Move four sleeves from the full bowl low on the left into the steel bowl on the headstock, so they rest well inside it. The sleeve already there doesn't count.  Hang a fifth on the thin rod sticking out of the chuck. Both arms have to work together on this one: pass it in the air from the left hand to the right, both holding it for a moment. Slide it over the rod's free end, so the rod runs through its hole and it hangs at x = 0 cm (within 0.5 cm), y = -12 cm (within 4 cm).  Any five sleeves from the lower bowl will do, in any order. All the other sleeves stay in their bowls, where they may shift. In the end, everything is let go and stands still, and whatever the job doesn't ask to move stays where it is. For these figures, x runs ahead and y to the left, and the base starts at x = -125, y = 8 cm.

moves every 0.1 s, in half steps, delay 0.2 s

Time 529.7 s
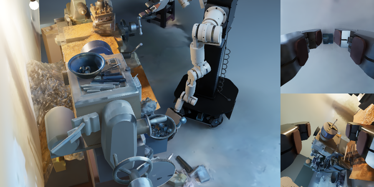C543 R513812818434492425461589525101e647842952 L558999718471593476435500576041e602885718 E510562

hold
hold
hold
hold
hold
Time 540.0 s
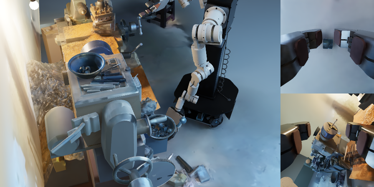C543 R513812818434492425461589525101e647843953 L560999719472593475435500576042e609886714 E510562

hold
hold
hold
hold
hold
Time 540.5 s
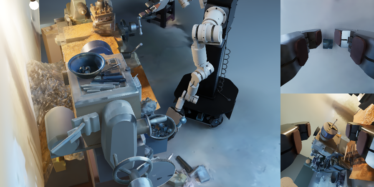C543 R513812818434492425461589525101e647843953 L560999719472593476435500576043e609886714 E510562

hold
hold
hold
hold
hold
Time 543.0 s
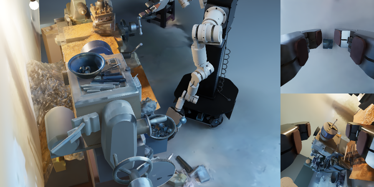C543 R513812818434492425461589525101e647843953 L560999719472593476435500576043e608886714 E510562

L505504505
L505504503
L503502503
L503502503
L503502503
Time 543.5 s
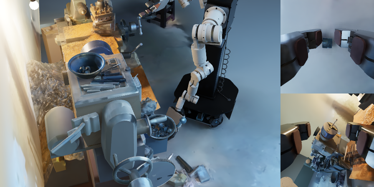C543 R513812818434492425461589525101e647843953 L561999720471593475436500577041e608886716 E510562

L503502505
L505502505
L505504505
L505504503
L503502503
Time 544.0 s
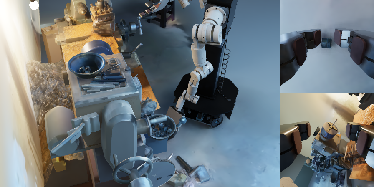C543 R513812818434492425461589525101e647843953 L561999721471592475436500577040e607886717 E510562

L505502505
L505502505
L503502503
hold
hold
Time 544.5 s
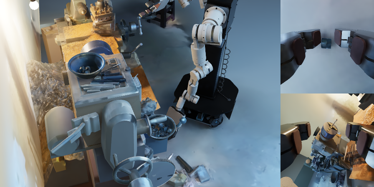C543 R513812818434492425461589525101e647843953 L562999722471592475436500577040e606886718 E510562

hold
L505502503
L505504503500502500500
L505504503
L505502505
L505502503500502500506
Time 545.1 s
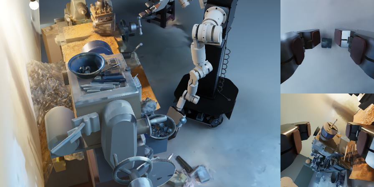C543 R513812818434492425461589525101e647843953 L563999722471593476436500577039e606886719 E510562

L505504503
L504502501500502500500
L503502503
L503502503500502500500
L504502501
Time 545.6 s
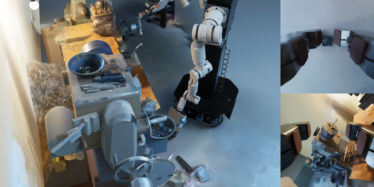C543 R513812818434492425461589525101e647843953 L564999722471593476437500578042e606886719 E510562

L505504503
L505504503501502502500
L503502503
hold
hold
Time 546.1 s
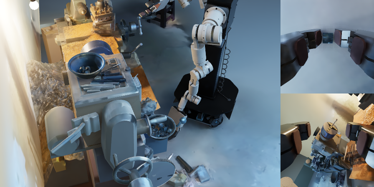C543 R513812818434492425461589525101e646843953 L566999724470593477439500579043e607886719 E510562

hold
hold
hold
hold
hold
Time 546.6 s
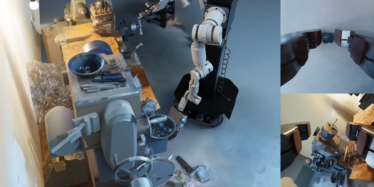C543 R513812818434492425461589525101e646843953 L566999724470593477439500579042e607886719 E510562

hold
hold
hold
hold
hold
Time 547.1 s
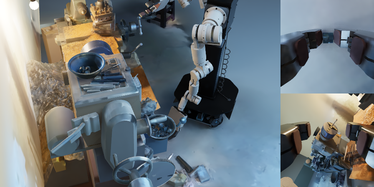C543 R513812818434492425461589525101e646843953 L566999724470593477439500579039e607886719 E510562

hold
hold
hold
hold
hold
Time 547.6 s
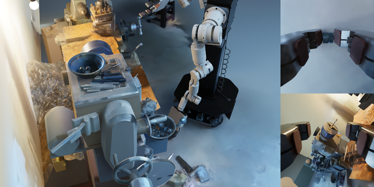C543 R513812818434492425461589525101e646843953 L566999724470593477439500579042e607886719 E510562

hold
hold
hold
hold
hold
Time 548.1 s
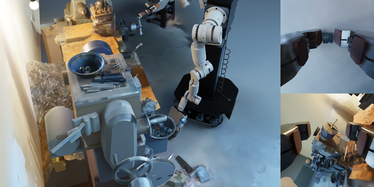C543 R513812818434492425461589525101e646843953 L566999724470593477439500579043e607886719 E510562

hold
hold
hold
hold
hold
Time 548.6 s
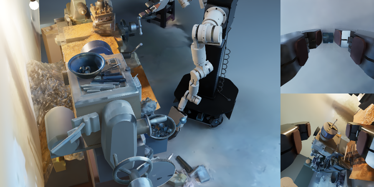C543 R513812818434492425461589525101e646843953 L566999724470593477439500579042e607886719 E510562

hold
hold
hold
hold
hold
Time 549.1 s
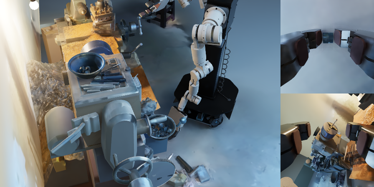C543 R513812818434492425461589525101e646843953 L566999724470593477439500579039e607886719 E510562

hold
hold
hold
hold
hold
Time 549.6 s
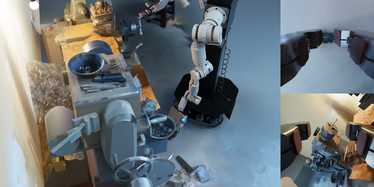C543 R513812818434492425461589525101e646843953 L566999724470593477439500579041e607886719 E510562

hold
hold
hold
hold
hold
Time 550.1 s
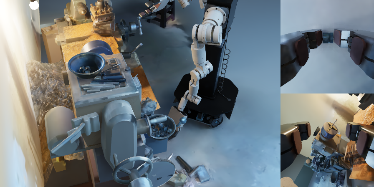C543 R513812818434492425461589525101e646843953 L566999724470593477439500579043e607886719 E510562

hold
hold
hold
hold
hold
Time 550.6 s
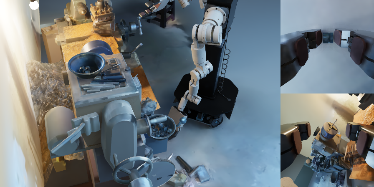C543 R513812818434492425461589525101e646843953 L566999724470593477439500579043e607886719 E510562

hold
hold
hold
hold
hold
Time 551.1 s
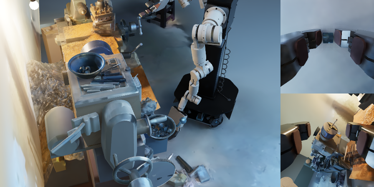C543 R513812818434492425461589525101e646843953 L566999724470593477439500579042e607886719 E510562

hold
hold
hold
hold
hold
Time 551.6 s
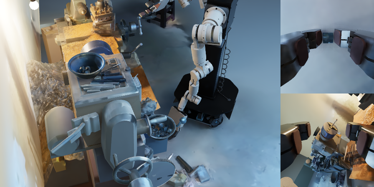C543 R513812818434492425461589525101e646843953 L566999724470593477439500579040e607886719 E510562

hold
hold
hold
hold
hold
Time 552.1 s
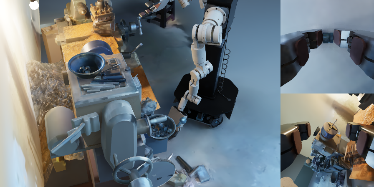C543 R513812818434492425461589525101e646843953 L566999724470593477439500579042e607886719 E510562

hold
L498502499
L497502497
L497500497
hold
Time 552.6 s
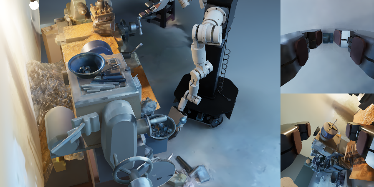C543 R513812818434492425461589525101e646843953 L565999724470593477439500579043e607886719 E510562

hold
hold
hold
hold
hold
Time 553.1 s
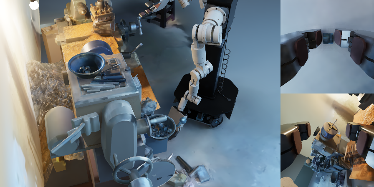C543 R513812818434492425461589525101e646843953 L565999724470593477439500579043e607886719 E510562

hold
hold
hold
hold
hold
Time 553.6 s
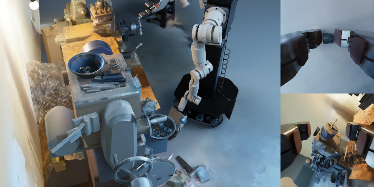C543 R513812818434492425461589525101e646843953 L565999723470593477439500579040e607886719 E510562

hold
hold
hold
hold
L501502502500500500488
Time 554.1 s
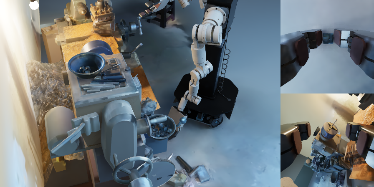C543 R513812818434492425461589525101e646843953 L565999723470593477439500579040e607886719 E510562

L500502500500500500486
L498500501500500500506
hold
hold
hold
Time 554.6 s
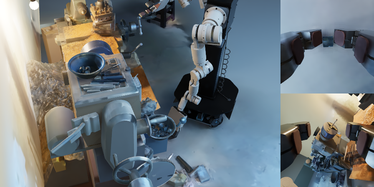C543 R513812818434492425461589525101e646843953 L565999723470593477439500579028e607886719 E510562

hold
hold
hold
hold
hold
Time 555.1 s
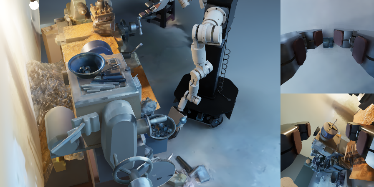C543 R513812818434492425461589525101e646843953 L565999723470593477439500579026e607886719 E510562

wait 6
L500502500500500500518
L500502500500500500518
hold
hold
hold
hold
hold
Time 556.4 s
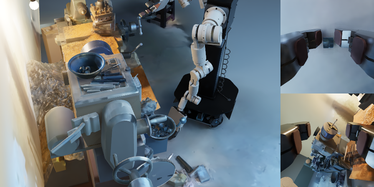C543 R513812818434492425461589525101e646843953 L565999723470593477439500579040e607886719 E510562

hold
hold
hold
hold
hold
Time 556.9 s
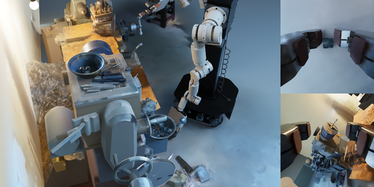C543 R513812818434492425461589525101e646843953 L565999723470593477439500579043e607886719 E510562

hold
hold
hold
hold
hold
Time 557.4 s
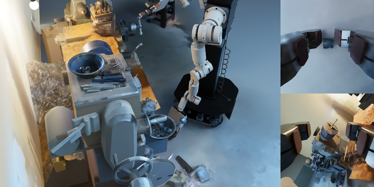C543 R513812818434492425461589525101e646843953 L565999723470593477439500579044e607886719 E510562

hold
hold
hold
hold
hold
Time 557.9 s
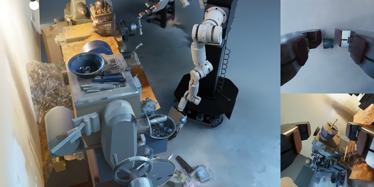C543 R513812818434492425461589525101e646843953 L565999723470593477439500579043e607886719 E510562

hold
hold
hold
hold
hold
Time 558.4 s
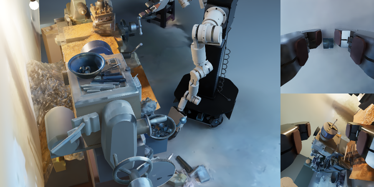C543 R513812818434492425461589525101e646843953 L565999723470593477439500579040e607886719 E510562

hold
hold
hold
hold
hold
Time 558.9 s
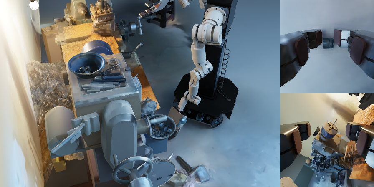C543 R513812818434492425461589525101e646843953 L565999723470593477439500579041e607886719 E510562

hold
hold
hold
hold
hold
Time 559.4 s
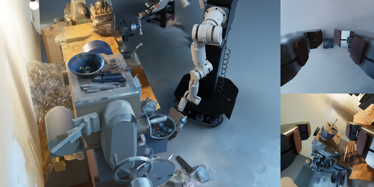C543 R513812818434492425461589525101e646843953 L565999723470593477439500579041e607886719 E510562

hold
hold
hold
hold
hold
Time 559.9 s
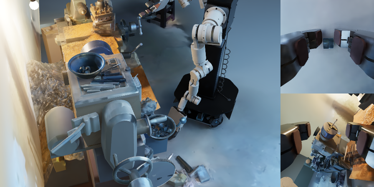C543 R513812818434492425461589525101e646843953 L565999723470593477439500579044e607886719 E510562

hold
hold
hold
hold
hold
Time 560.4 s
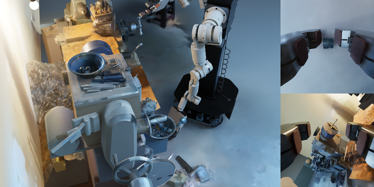C543 R513812818434492425461589525101e646843953 L565999723470593477439500579043e607886719 E510562

hold
hold
hold
hold
hold
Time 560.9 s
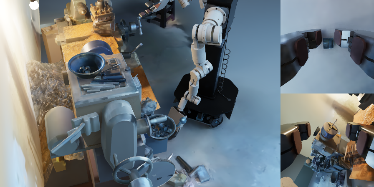C543 R513812818434492425461589525101e646843953 L565999723470593477439500579040e607886719 E510562

hold
hold
hold
hold
hold
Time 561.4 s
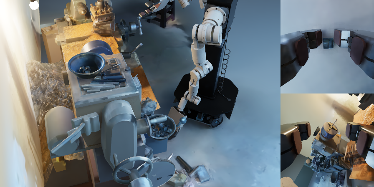C543 R513812818434492425461589525101e646843953 L565999723470593477439500579041e607886719 E510562

hold
hold
hold
hold
hold
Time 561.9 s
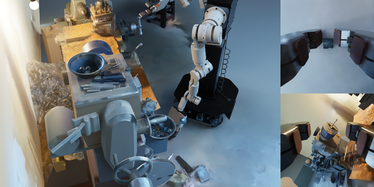C543 R513812818434492425461589525101e646843953 L565999723470593477439500579041e607886719 E510562

hold
hold
hold
hold
hold
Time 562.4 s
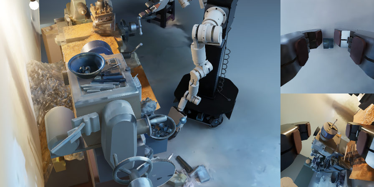C543 R513812818434492425461589525101e646843953 L565999723470593477439500579044e607886719 E510562

hold
hold
hold
hold
hold
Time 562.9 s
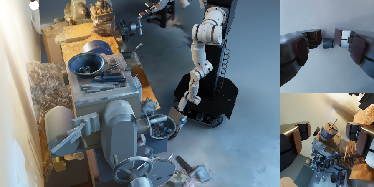C543 R513812818434492425461589525101e646843953 L565999723470593477439500579044e607886719 E510562

hold
hold
hold
hold
hold
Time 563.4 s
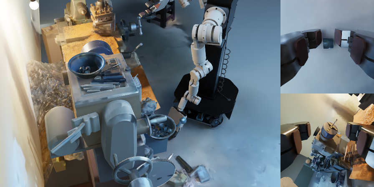C543 R513812818434492425461589525101e646843953 L565999723470593477439500579042e607886719 E510562

hold
hold
hold
hold
hold
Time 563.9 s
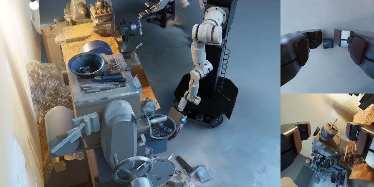C543 R513812818434492425461589525101e646843953 L565999723470593477439500579040e607886719 E510562

hold
hold
hold
L500500500500500500505
hold
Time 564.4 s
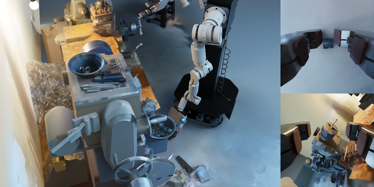C543 R513812818434492425461589525101e646843953 L565999723470593477439500579042e607886719 E510562

hold
hold
hold
hold
hold
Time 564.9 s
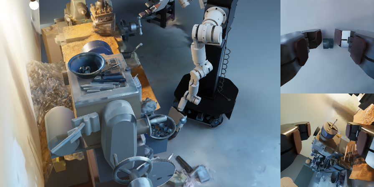C543 R513812818434492425461589525101e646843953 L565999723470593477439500579044e607886719 E510562

hold
hold
hold
hold
hold
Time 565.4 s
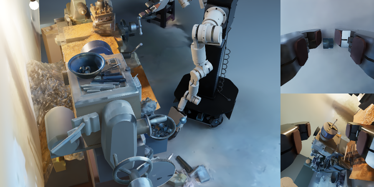C543 R513812818434492425461589525101e646843953 L565999723470593477439500579044e607886719 E510562

hold
hold
hold
hold
hold
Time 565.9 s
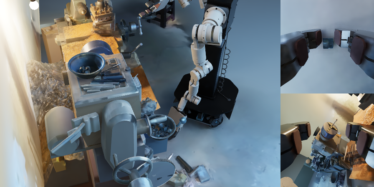C543 R513812818434492425461589525101e646843953 L565999723470593477439500579042e607886719 E510562

L502502501500500500506
L505502503
L505502505
L506502507
L505502505
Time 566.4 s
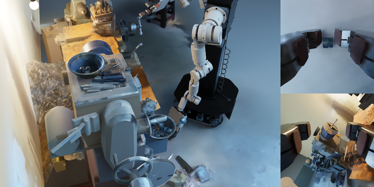C543 R513812818434492425461589525101e646843953 L565999724470593477439500579045e607886720 E510562

L505502505
L505502503
L503502503
L503502503500498500500
L503502503
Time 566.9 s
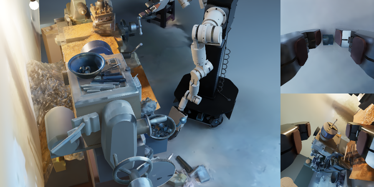C543 R513812818434492425461589525101e646843953 L566999725470593477439500579047e608887720 E510562

L503502505
hold
L502502501
L502502501
L505502503
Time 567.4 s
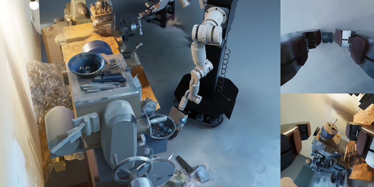C543 R513812818434492425461589525101e646843953 L567999725471593477438500579046e608887721 E510562

L505502505
L505502505
hold
hold
hold
